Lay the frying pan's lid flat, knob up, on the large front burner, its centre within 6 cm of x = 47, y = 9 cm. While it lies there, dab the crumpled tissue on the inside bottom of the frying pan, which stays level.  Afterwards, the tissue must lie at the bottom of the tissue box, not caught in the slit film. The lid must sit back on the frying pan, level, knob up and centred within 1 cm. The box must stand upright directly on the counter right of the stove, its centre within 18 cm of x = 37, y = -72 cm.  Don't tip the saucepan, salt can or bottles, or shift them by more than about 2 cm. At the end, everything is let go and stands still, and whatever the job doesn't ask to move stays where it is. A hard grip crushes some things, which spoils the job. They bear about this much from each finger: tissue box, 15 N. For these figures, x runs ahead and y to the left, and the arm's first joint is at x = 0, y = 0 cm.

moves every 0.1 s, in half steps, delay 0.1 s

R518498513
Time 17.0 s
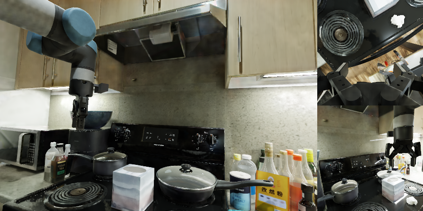C495 R431513379497600500559501419085

R566494545
R632494584501500498500
R685502608499500497500
R706518605500500496500
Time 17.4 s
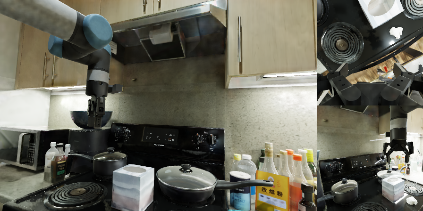C495 R446512390498600500559501419085

R693528584
R635528552
R563516524
R514506504
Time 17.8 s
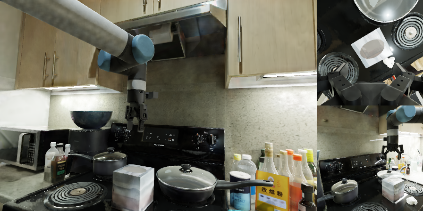C495 R476516404500600500559501419085

hold
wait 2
R515504507498502499500
R554512527498506499500
R607526556500514500500
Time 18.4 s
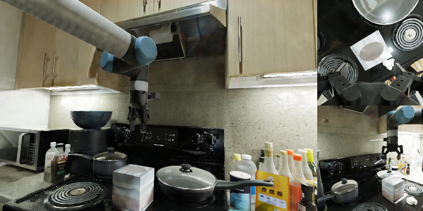C495 R479517405500600500559500419085

R655544577500520500500
R684566586500524500500
R693584580500524500500
R678594566500524500500
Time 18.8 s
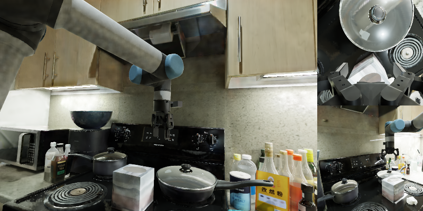C495 R507525418500600500548500412085

R645586547500520500500
R595562530500514500500
R544530513500506500500
R510510504
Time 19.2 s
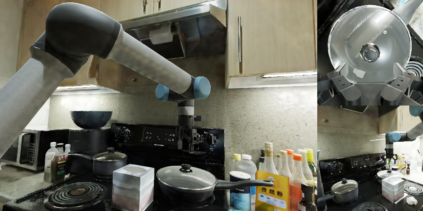C495 R531539426500600500538500408085

hold
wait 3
R501536503
R500600504
R495626504
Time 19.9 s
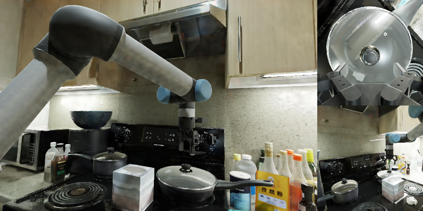C495 R532543427501600500538500407085

R494582501
R496526500
R497504501
R497504501
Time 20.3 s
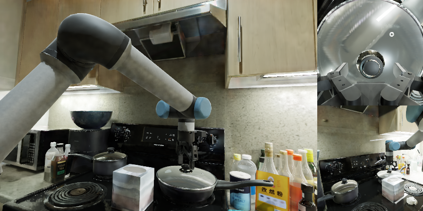C495 R531556427501600500538500407085

hold
R497502501499500502460
R499502502499500502460
R499502502500500500460
R500500500502500501460
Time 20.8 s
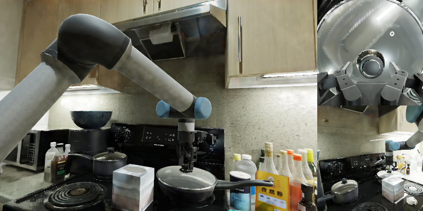C495 R531556427500600499538499407063

R500500500502500501460
R500498500500500500460
R500498500500500500464
R500498500500500500464
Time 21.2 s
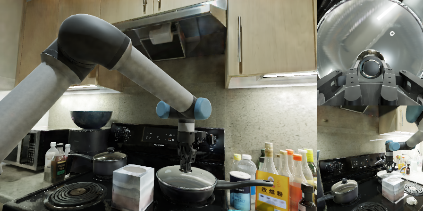C495 R531556427500600500538500407037

R500498500500500500464
hold
hold
hold
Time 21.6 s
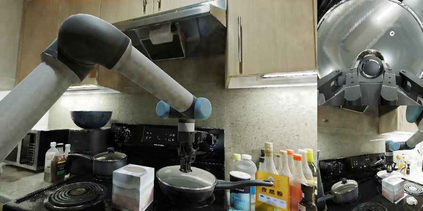C495 R531556427500600500538500407037

hold
R500478500
R502456501
R500422500
R497400501
R473400497502510501490
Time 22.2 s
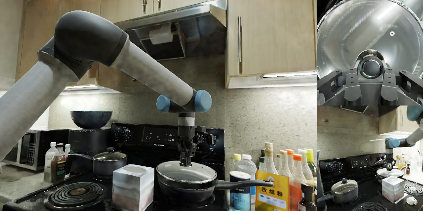C495 R531548427499600499538500407037

R453412496502518501490
R459450498500516500490
R481476500500506500490
hold
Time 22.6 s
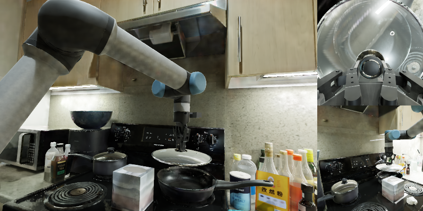C495 R525534427499600500530500405037

hold
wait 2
R496498502
R484496506500504500490
R465496511500510500490
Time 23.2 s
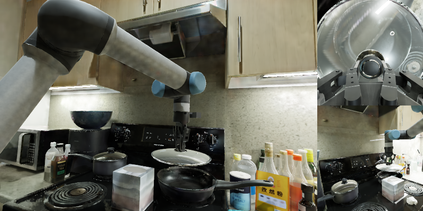C495 R524534427499600500530500405037

R443494516500516500490
R423494520500520500490
R408492522500522500490
R393492522500526500490
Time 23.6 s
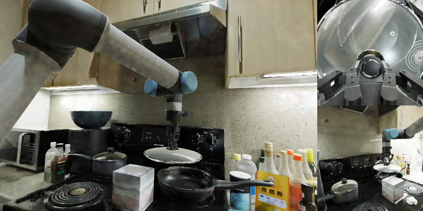C495 R514533430499600500520500402037

R380490521500530500490
R369492516500532500490
R362494512500534500490
R356496506501536498490
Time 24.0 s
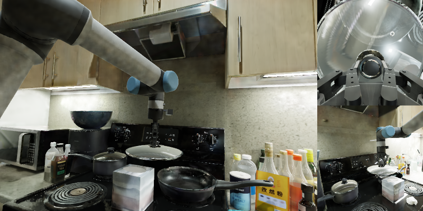C495 R492532433499600500501500400037

R354496499499538497490
R352498491498538499490
R355500486500538500490
R357502478500538500490
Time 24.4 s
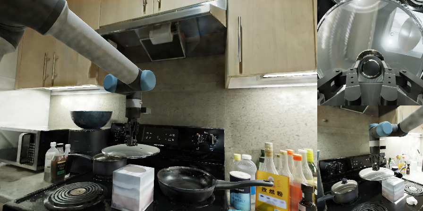C495 R465531433500600499477499403037

R365504471500536500490
R372506466500536500490
R382506463501534498490
R392508462501532498490
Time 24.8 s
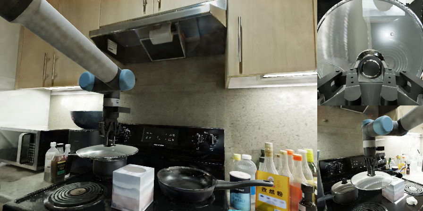C495 R440532427500600500455499411037

R403508462500528500490
R417510464500526500490
R429508467500522500490
R443508471500518500490
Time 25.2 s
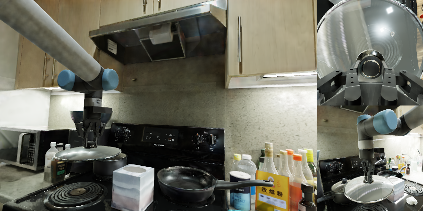C495 R423533421500600500440500420037

R459506479500514500490
R475506487500508500490
R490504494
R497502498
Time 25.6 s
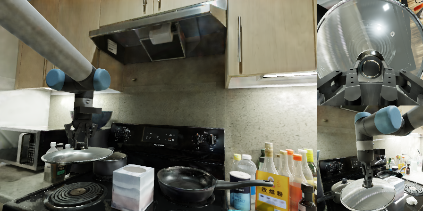C495 R416534417500600500433500425037

hold
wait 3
R501518503
R502560508
R504614512
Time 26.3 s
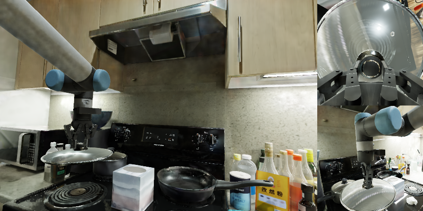C495 R416536417500600500434500425036

R502652508
R499660497
R496638488
R497594486
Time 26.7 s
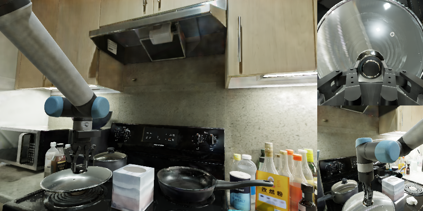C495 R416561418500600500434500425037

R498544492
R499514497
hold
hold
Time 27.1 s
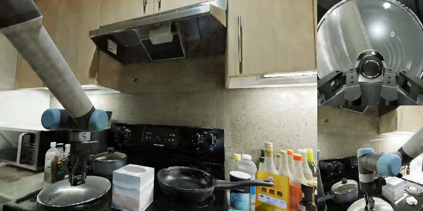C495 R416569417500600500434500425037

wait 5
R500500500500500500540
R500500500500500500540
R500500500500500500540
R500500500500500500540
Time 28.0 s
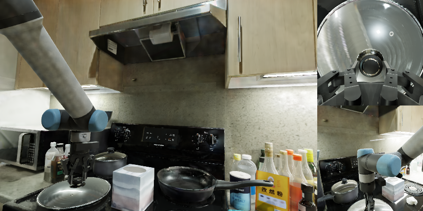C495 R416570417500600500434500425050

R500500500500500500530
R500500500500500500518
R500500500500500500507
hold
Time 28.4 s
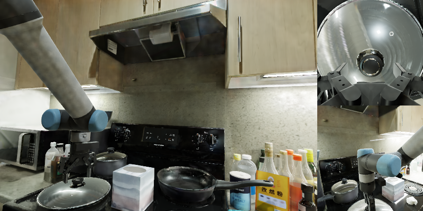C495 R416570417500600500434500425085

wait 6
R500480500
R501462498
R516436486500508500500
R532426475500514500500
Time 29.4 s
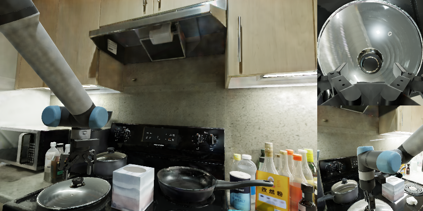C495 R416565416500600499433500426085

R552424459500524500500
R562432451500528500500
R564440448500532500500
R562444451500530500500
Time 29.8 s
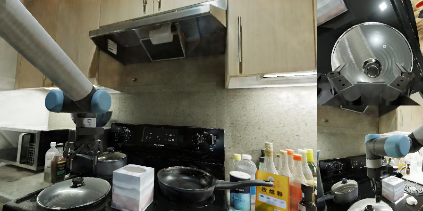C495 R425553409500600499423499436085

R536466469500518500500
R516486486500506500500
hold
hold
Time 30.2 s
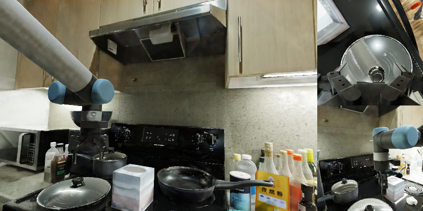C495 R431547404500600499417499444085

hold
R514496492500504500500
R552492474500508500500
R598486446500516500500
R635484415500522500500
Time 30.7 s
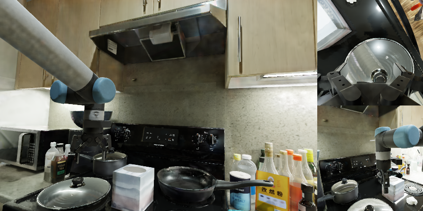C495 R437546401500600499415499447085

R647482392500526500500
R641484379500528500500
R618486381500526500500
R588490395500522500500
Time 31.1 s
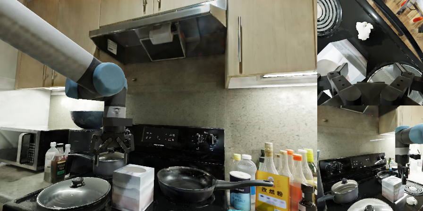C495 R463543382500600499408500462085

R552492429500514500500
R521496466
R504500490
hold
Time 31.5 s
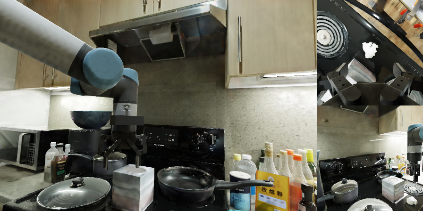C495 R472542371500600500405500470085

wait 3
R502512501
R508540505
R515578510
R516612508
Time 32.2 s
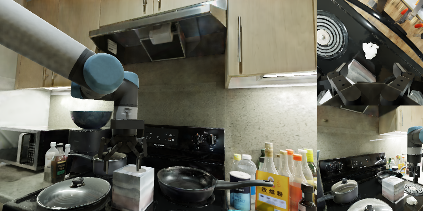C495 R473546371500600500405500469085

R510630504
R501632498
R493618496
R488594492
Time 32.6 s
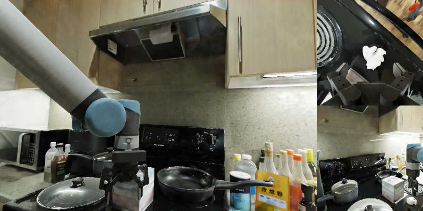C495 R474569372500600500405500469085

R490560494
R495528497
R498508499
hold
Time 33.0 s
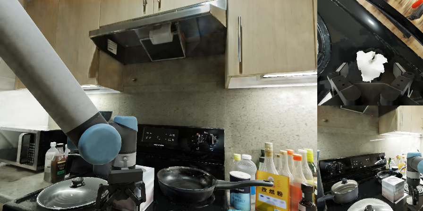C495 R473579371500600500405500469085

hold
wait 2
R500500500500500500460
R500500500500500500460
R500500500500500500460
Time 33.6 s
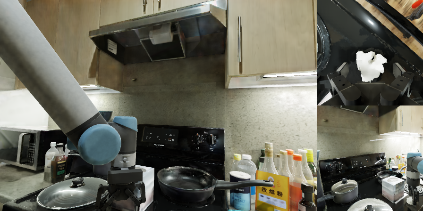C495 R473579371500600500405500469077

R500500500500500500460
R500500500500500500460
R500500500500500500460
R500500500500500500461
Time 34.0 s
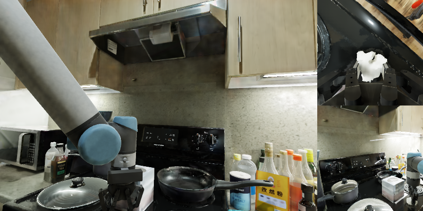C495 R473579371500600500405500469039

R500500500500500500461
R500500500500500500461
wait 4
R500478500
R500456500
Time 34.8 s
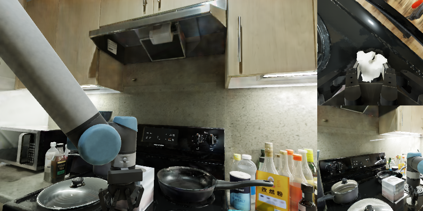C495 R473579371500600500405500469039

R502420501
R502400501
R502382501
R502380501
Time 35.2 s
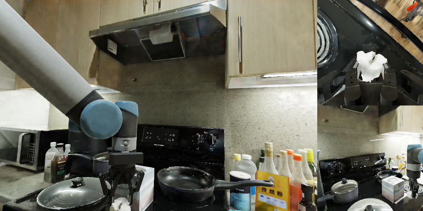C495 R472565371499600499405499469039

R516386515503494499490
R531392529503486499490
R552410549501476498490
R561422560501470498490
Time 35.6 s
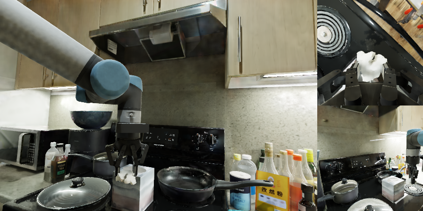C495 R476545374500600500407500464039

R569432567500468500490
R568432569500466500490
R568432569500466500490
R568432569500466500490
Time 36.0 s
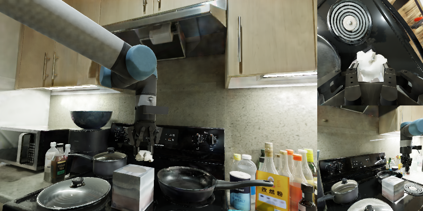C495 R488532386500600500416500446039

R565436565500468500490
R560440562500470500490
R535464539500482500490
R514484516500492500490
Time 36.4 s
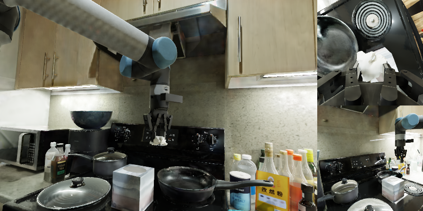C495 R500520397500600500428500431039

hold
hold
hold
R510510511
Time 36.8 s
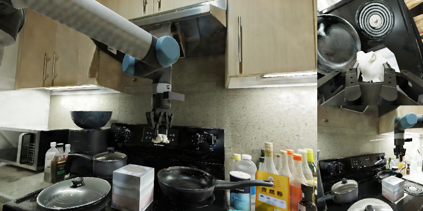C495 R501520398500600500429500430039

R539540536
R576586567
R602634593
R611670606
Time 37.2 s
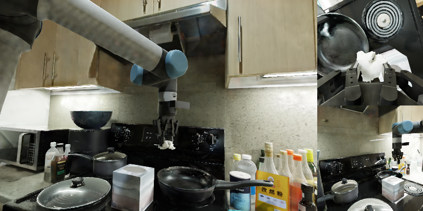C495 R510530406500600500429500429039

R604692604
R589692592
R564668571
R538614545
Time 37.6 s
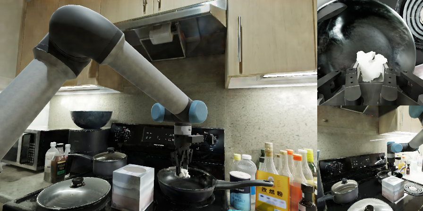C495 R528563423500600500429500429039

R515552521
R503512507
hold
hold
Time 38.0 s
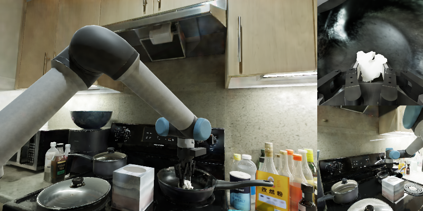C495 R531574427500600500429500429039

hold
R501502503
R501504503
R499506502
R500506500500502500490
R500506500
R500508500
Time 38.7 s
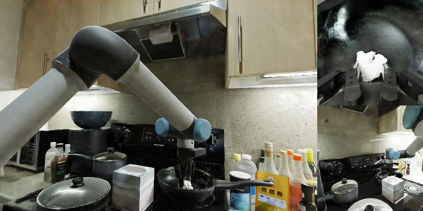C495 R531574427500600500429500430039

R500508500
R500508500
R498508499
R498510499
